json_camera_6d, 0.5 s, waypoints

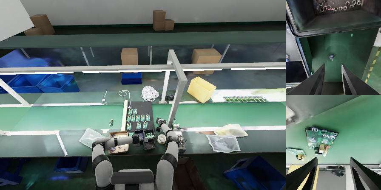R 224 312 1336, 31 17 93, -90 -27 35, 57. L -58 500 1147, 2 70 71, 4 71 -70, 29. Camera 1213, -1 -70 -71
{"right": {"position": [0.224, 0.312, 1.336], "rotation": [-0.309, 0.948, -0.073, -0.899, -0.266, 0.348], "gripper": 0.057}, "left": {"position": [-0.058, 0.500, 1.147], "rotation": [0.999, -0.041, 0.017, 0.041, 0.714, -0.699], "gripper": 0.029}}

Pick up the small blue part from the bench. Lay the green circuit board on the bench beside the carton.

{"right": {"position": [0.233, 0.318, 1.341], "rotation": [-0.363, 0.931, -0.041, -0.882, -0.329, 0.339], "gripper": 0.057}, "left": {"position": [-0.055, 0.519, 1.166], "rotation": [0.991, -0.110, 0.077, 0.132, 0.703, -0.699], "gripper": 0.023}}
